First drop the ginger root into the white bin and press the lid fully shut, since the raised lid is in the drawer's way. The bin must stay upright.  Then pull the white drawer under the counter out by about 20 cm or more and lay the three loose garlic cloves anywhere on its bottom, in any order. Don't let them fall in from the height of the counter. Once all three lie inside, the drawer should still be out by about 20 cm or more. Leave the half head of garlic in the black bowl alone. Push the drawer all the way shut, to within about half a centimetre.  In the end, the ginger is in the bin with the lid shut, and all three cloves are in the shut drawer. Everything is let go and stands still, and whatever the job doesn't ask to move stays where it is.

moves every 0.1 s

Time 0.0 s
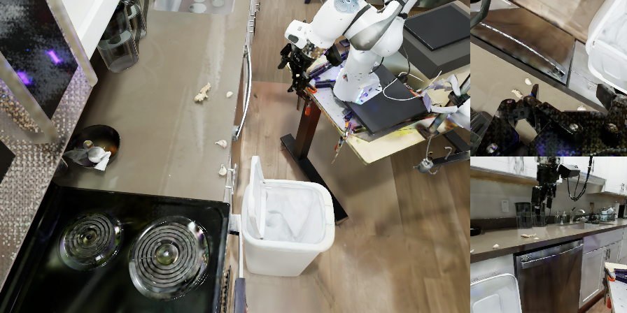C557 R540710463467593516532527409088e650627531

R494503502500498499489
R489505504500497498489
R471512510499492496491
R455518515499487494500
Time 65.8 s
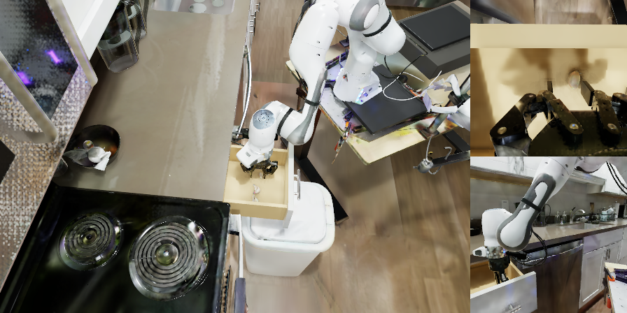C557 R522795419500600500600500491048e580655489

hold
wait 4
R501495501
R501489501
R501471501500500502500
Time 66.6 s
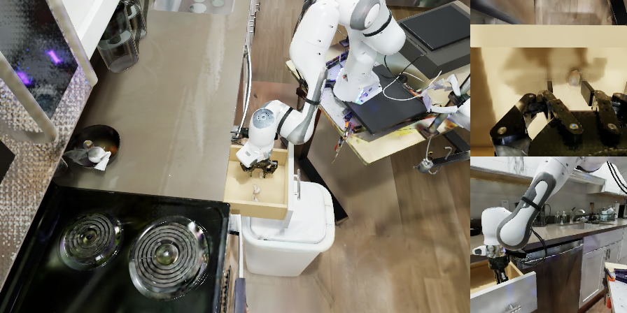C557 R522794419500600500600500491048e580654489

R501455501
R503433501499500503500
R505418502499500504500
R520412501499500505460
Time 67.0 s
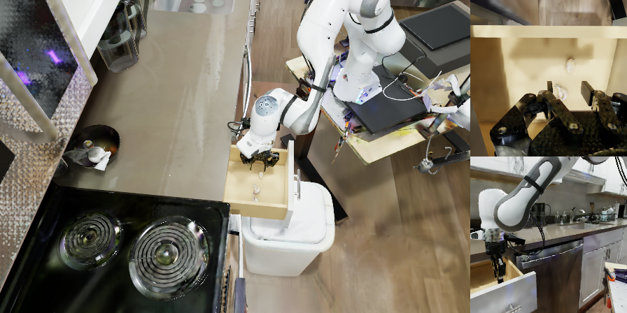C557 R521775417497600499600503491046e587645494

R534413500499500507460
R559434495499500511460
R578456492499501515466
R591479490499501519475
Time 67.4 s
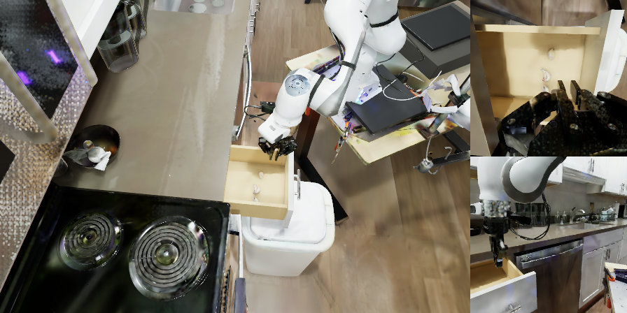C557 R537755414488599499599512493011e602634501

R594493487497501522485
R584514486495501522495
R573528486494501521500
R543544488494501518500
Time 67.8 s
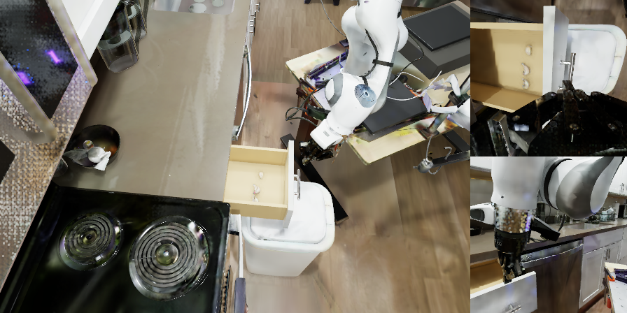C557 R563758411466594499594534495000e614629503

R518554488493501515500
R495550488494501511500
R482545487495501508500
R474531486495500506500
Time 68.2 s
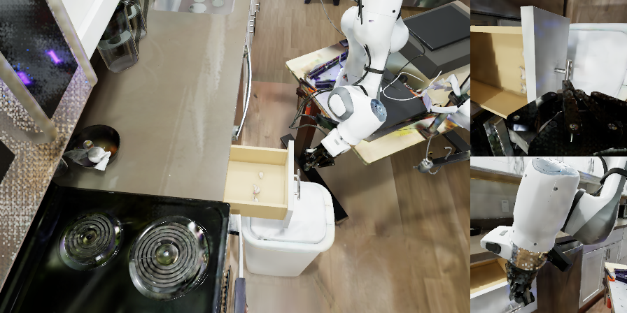C557 R563771413454589498589546494000e611632498

R470518483495500507500
R468510483496500507500
R469506484496500507500
R469506485497499507500
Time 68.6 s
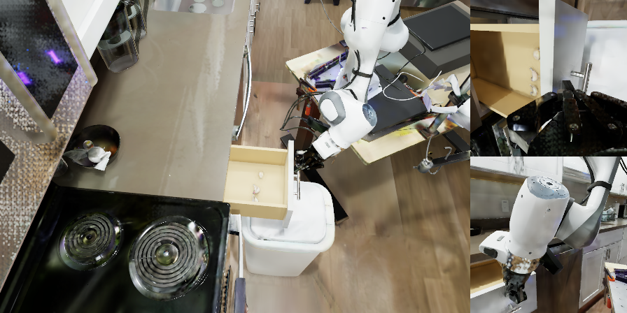C557 R554773413449586497586551494000e607635495

R466506487497499508500
R452505489498500511500
R439505490498500513500
R424504491499501516500
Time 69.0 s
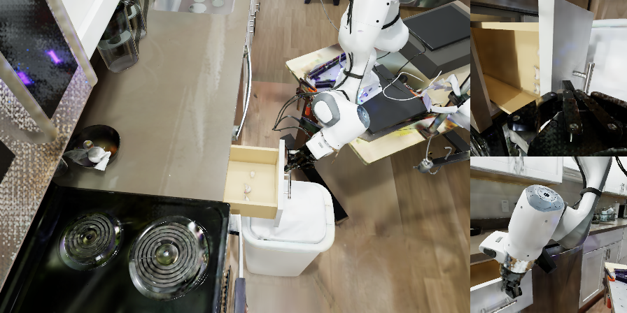C557 R544773414442581496581558495000e605637493

R412504491499501518500
R405504492499501520500
R401504491499500521500
R405503490499500520500
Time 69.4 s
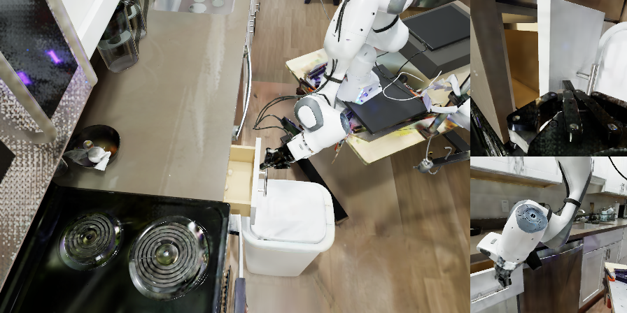C557 R524773416431572498572569495000e600641489

R410503490499500519500
R426503488499499516500
R440504487498499513500
R455506487498498508500
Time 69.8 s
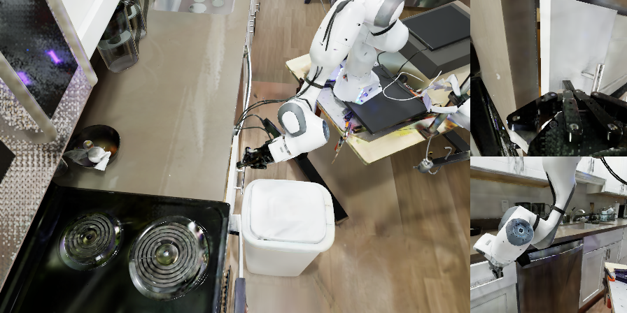C557 R500772417420560500560580496000e593648484

R465506487497498505500
R471507488497498503500
R474507489497498502500
R480507488497498502500
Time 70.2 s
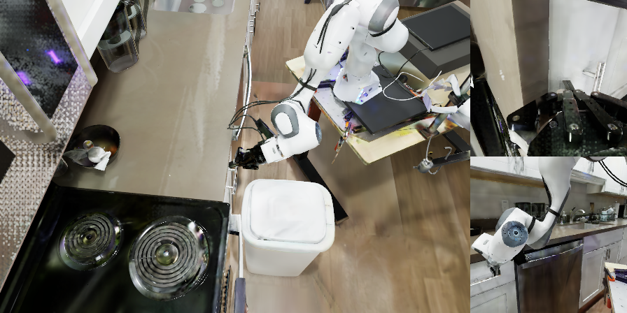C557 R494772417418558500558581495000e590650483

R485507488497497501500
R489507487498497501500
R490507488498497501500
R490507488498497501500
R490507488498497501500
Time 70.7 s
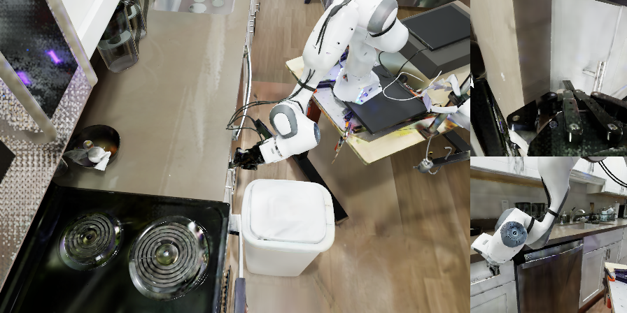C557 R493772416418558500558582495000e590651483

R490507489498497501500
R490505493
R500500500500500500500
hold
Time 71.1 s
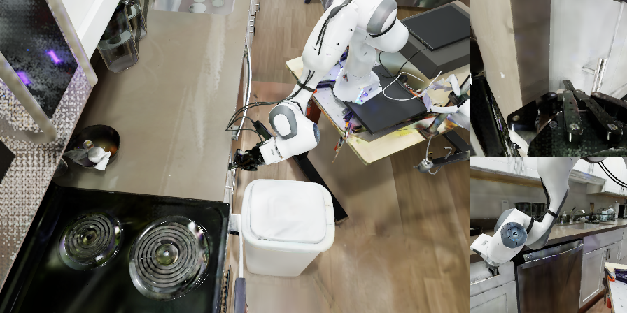C557 R493773415418558498558582496000e590651483

hold
hold
R506498500500500500540
R512496499500500500540
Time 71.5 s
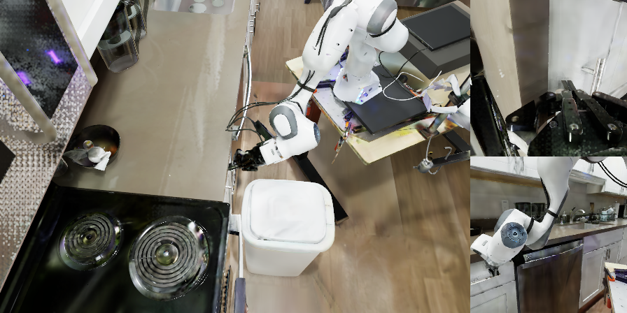C557 R494773415419558498558581496008e590651483

R530490498500501500540
R546483498500501501540
R562477499500501501540
R574475501500502500540
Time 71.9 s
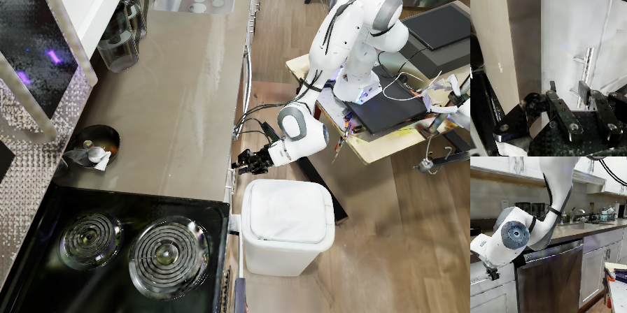C557 R502771411418558497558582497045e593648483

R566478505500502500540
R554482509500502500539
R535488513500502500530
R522493515500503500520
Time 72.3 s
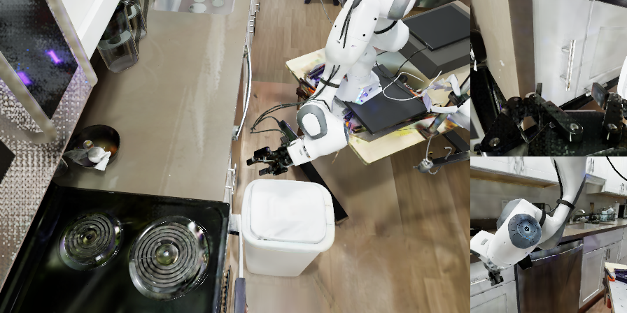C557 R514766410418557497557582497081e600643485

R515497514500503500512
R513498512
R513499510
R513498510
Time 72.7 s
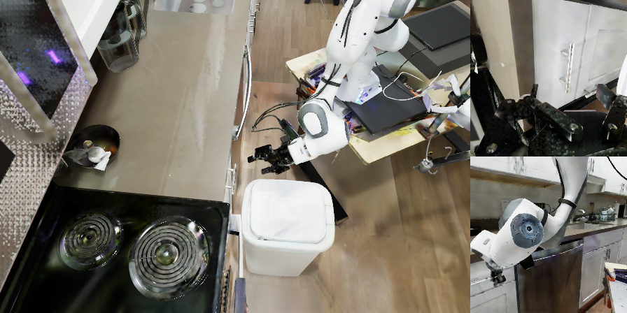C557 R515766411418557498557582496088e600642486

R512497508
R510497505
R506497502
R502498501
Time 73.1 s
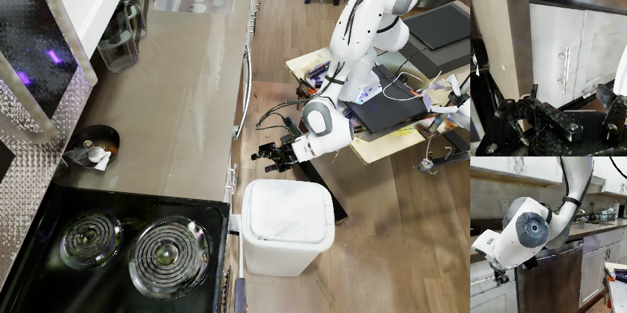C557 R518765413418557499557582495088e602641487

hold
R498501499
R498502499
R498502499
R498502499
R498502499
R498502499
R498502499
R498502499
R498502499
R498502499
R498502499
R498502498
R498502498
R499502498
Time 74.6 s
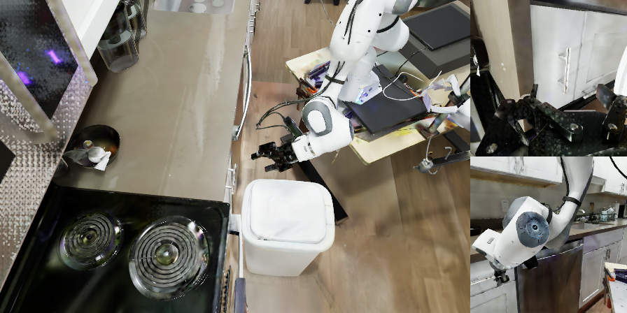C557 R518765413418557499557582495088e602641487

R499501498
hold
hold
hold
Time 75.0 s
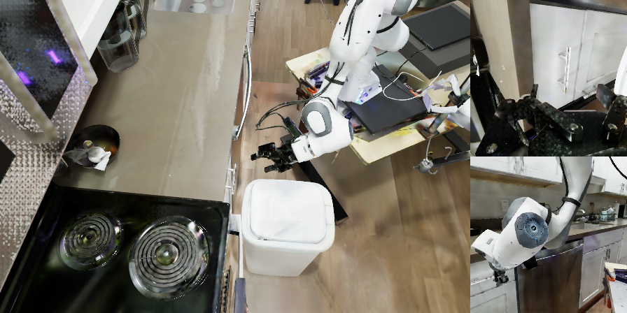C557 R518765413418557499557582495088e602641487

done
